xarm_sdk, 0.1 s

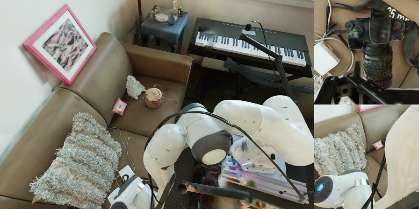R 521 404 145, 5 -7 -100, -27 96 -8, 88. Camera 376 363 1199, 15 -50 -85, -96 -29 0
arm.set_servo_cartesian([521.1, 403.8, 145.3, -175.4, 1.8, -164.1])
arm.set_gripper_position(844)

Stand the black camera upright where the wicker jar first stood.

arm.set_servo_cartesian([513.9, 398.5, 125.8, -175.9, 1.0, -163.6])
arm.set_gripper_position(558)
